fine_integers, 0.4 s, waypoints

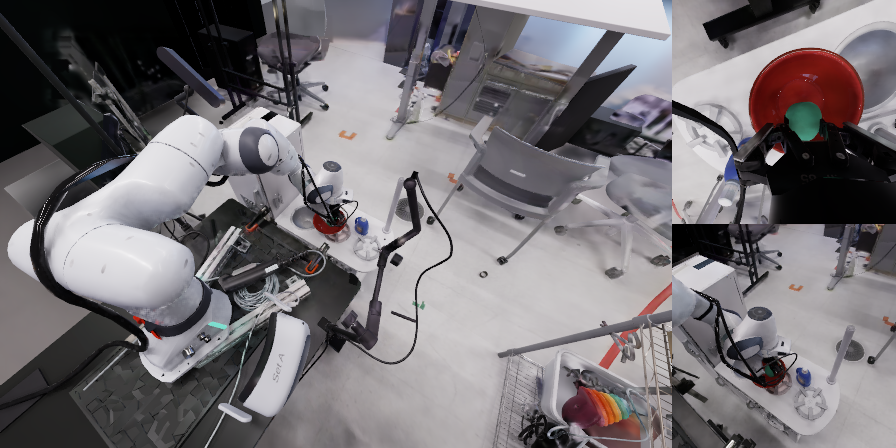R 619 49 57, 0 -1 -100, 23 97 -1, 48. Camera 73 -372 1035, 45 33 -83, 60 -80 1
61930,4881,5684,3565,31206,-220,4789

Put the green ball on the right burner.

61787,4037,13091,3311,31229,-73,820
